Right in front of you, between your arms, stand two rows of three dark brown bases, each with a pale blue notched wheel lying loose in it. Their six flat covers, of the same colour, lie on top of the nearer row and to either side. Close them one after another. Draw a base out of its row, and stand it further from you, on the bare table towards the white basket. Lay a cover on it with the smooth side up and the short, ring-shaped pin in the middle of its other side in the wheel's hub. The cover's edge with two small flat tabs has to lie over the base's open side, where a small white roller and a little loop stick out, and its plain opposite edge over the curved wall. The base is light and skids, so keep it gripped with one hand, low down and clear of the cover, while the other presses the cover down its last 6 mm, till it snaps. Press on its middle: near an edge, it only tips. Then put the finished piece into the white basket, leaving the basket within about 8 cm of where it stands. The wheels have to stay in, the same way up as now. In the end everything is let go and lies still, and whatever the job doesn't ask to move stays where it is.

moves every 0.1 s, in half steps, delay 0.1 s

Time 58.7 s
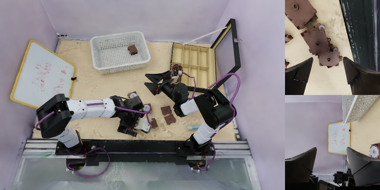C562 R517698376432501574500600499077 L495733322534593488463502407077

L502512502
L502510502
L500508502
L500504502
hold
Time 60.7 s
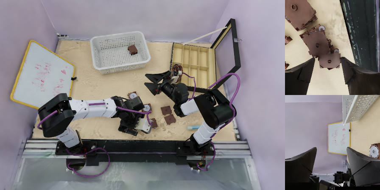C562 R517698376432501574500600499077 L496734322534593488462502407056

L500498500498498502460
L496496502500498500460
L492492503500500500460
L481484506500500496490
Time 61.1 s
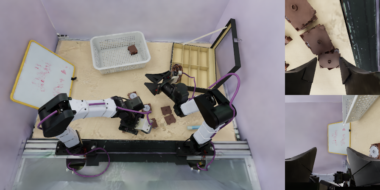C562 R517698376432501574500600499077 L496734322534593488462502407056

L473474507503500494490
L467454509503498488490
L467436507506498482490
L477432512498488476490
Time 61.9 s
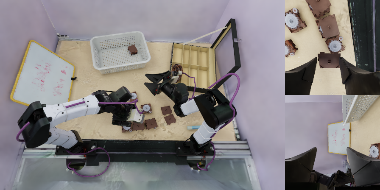C562 R517698376432501574500600499077 L489721329551586493481503402056

L521462552456428454490
L531454555457428448490
L535448558459426446490
L536442562459426444490
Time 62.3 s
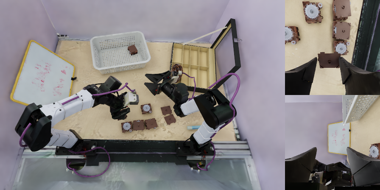C562 R517698376432501574500600499077 L489719336565576498514486402056

L536440564461424444490
L535434570459426444490
L533428574459426442490
L532418581458434438490
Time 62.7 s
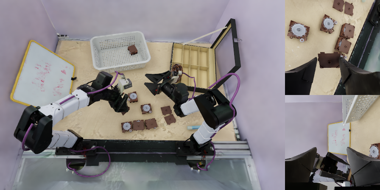C562 R517698376432501574500600499077 L492714346578561513546458422056

L532414585454440431490
L532412589453448425490
L529418591451454421490
L528424589452458419490
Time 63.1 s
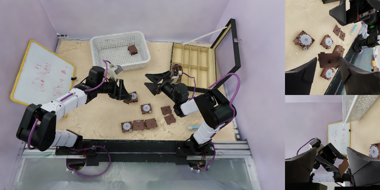C562 R517698376432501574500600499077 L495707358587542527550428453056

L525420591454460417490
L525432591458462416490
L521442594460460416490
L526446587469464425490
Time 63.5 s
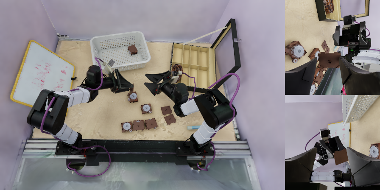C562 R517698376432501574500600499077 L498705369590525536532407483056

L530438583478468434490
L531424571497474449490
L532418559508480463490
L526420541517486473490
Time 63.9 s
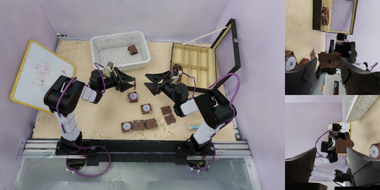C562 R517698376432501574500600499077 L502707379589512545510401507056

L515432530518490482490
L506450523515492487490
L502460520513492491490
L502462518513492491490
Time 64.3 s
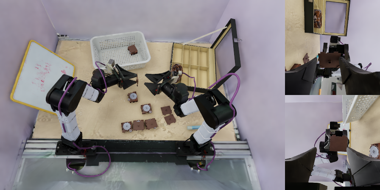C562 R517698376432501574500600499077 L504703381588506547504400505056

L502462518513494491490
L503466514513494493490
L503474510511496495490
L502488502506498497490
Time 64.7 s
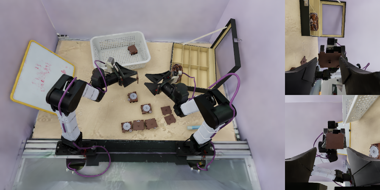C562 R517698376432501574500600499077 L504699384587501549501400501056

L502496498
L500498498
hold
L500506498
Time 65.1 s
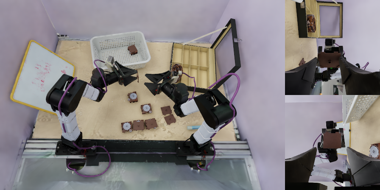C562 R517698376432501574500600499077 L505697384587499550500400498056

L500506498
L500506498
L500506498
L500506498
L500504498
L500504498
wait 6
R494500503
R489500505500498502500
R475500508
R462500514498496504500
R452494519
